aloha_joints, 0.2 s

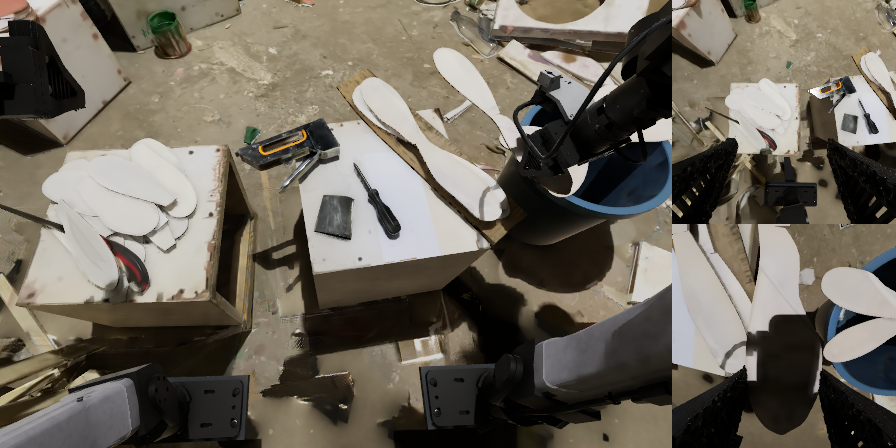R joints -22 103 78 -60 -8 -43, 332 -341 88, 14 10 -99, 36 -93 -4, 67. L joints 13 76 98 -84 7 10, 274 274 307, 47 -1 -88, 1 -100 1, 94. Camera 43 7 545, 39 -3 -92, -4 -100 2
[0.223, 1.334, 1.718, -1.463, 0.116, 0.171, 1.00, -0.391, 1.793, 1.367, -1.047, -0.147, -0.758, 0.71]

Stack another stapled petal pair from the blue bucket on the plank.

[0.223, 1.334, 1.718, -1.463, 0.116, 0.171, 1.00, -0.286, 1.722, 1.286, -1.026, -0.173, -0.695, 0.67]
